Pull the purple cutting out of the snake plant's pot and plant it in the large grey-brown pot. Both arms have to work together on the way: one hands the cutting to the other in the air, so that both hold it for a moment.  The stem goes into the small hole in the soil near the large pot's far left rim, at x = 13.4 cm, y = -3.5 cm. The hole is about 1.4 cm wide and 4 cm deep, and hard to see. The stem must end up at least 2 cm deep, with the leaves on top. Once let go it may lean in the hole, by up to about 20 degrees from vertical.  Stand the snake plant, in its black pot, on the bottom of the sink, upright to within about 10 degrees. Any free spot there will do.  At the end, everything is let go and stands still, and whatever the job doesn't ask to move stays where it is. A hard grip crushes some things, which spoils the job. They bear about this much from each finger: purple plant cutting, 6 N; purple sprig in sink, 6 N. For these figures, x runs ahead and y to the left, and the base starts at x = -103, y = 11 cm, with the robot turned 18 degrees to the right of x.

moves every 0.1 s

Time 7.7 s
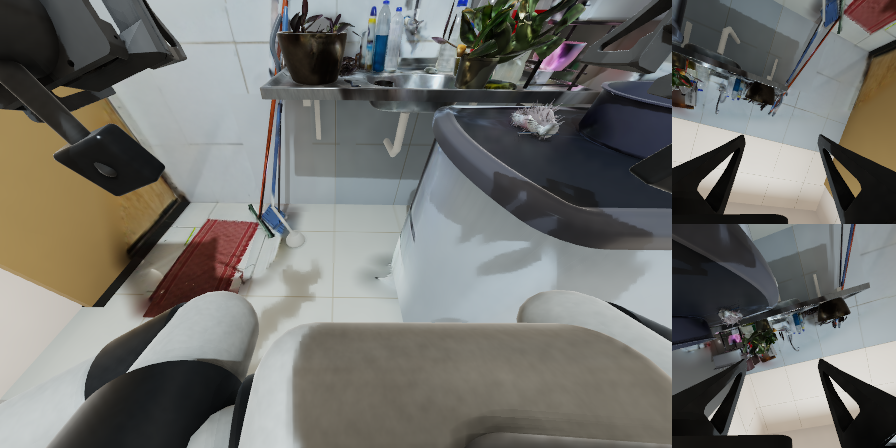C545 R578513318500536593404473511089e619560238 L451514319498536593406531486089e412562238

R500493500e500493500 L500493500e500493500 B500500501
R499486499e500486500 L499487501e500486500
R499482500e500482501 L500484502e500482501
R499486502e499483501 L501487503e502482501
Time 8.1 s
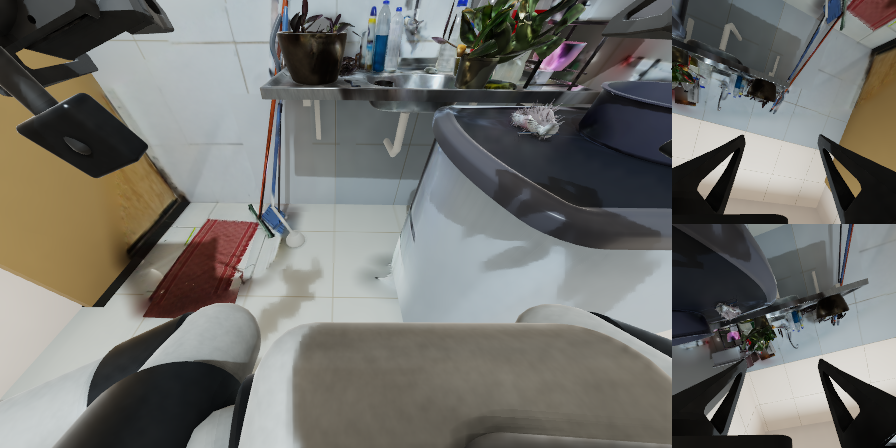C545 R578508318500535594404473510089e620556238 L451509318499535594406532487089e412559238

R499489502e498485500 L500489504e503484500
R499493500e497490497 L499494503e504490497
R498497499e496494494 Le505495493
R499499499e496496492 Le506497492
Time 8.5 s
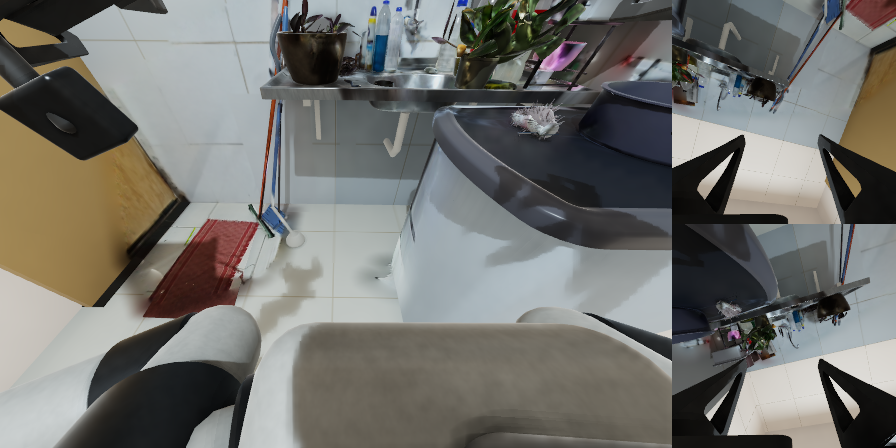C545 R578505319501536593404473511089e620553240 L451505319498535594406531487089e411555240

R499499499e496496492 Le506497492
R499499499e496496492 Le506497492
R499499498e496497492 Le506497491
Re496497492 Le506497491
Re496497492 Le506498491
